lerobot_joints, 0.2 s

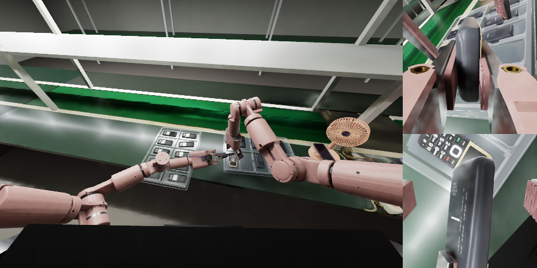R joints -41 113 108 -56 -30 95 77, 524 -165 131, 10 -14 -99, -89 -45 -3, 79. L joints -108 -108 125 -63 -73 17 104, 504 -108 143, 35 -91 -24, -85 -20 -48, 13. Torso joints 135. Base. Camera 63 -2 761, 70 2 -71, 2 -100 -1
{"right_j1.pos": -40.9, "right_j2.pos": 113.5, "right_j3.pos": 108.0, "right_j4.pos": -56.1, "right_j5.pos": -29.7, "right_j6.pos": 95.5, "right_j7.pos": 76.7, "right_grip.pos": 97, "left_j1.pos": -108.4, "left_j2.pos": -108.0, "left_j3.pos": 125.0, "left_j4.pos": -63.4, "left_j5.pos": -72.9, "left_j6.pos": 17.4, "left_j7.pos": 103.5, "left_grip.pos": 15, "t1.pos": 134.6, "forward.pos": 0.0, "left.pos": 0.0, "turn_left.pos": 0.0}

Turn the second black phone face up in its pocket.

{"right_j1.pos": -40.9, "right_j2.pos": 113.4, "right_j3.pos": 107.6, "right_j4.pos": -56.1, "right_j5.pos": -29.3, "right_j6.pos": 95.5, "right_j7.pos": 76.7, "right_grip.pos": 98, "left_j1.pos": -108.4, "left_j2.pos": -108.1, "left_j3.pos": 124.8, "left_j4.pos": -63.2, "left_j5.pos": -73.0, "left_j6.pos": 17.4, "left_j7.pos": 81.1, "left_grip.pos": 9, "t1.pos": 134.6, "forward.pos": 0.0, "left.pos": 0.0, "turn_left.pos": 0.0}
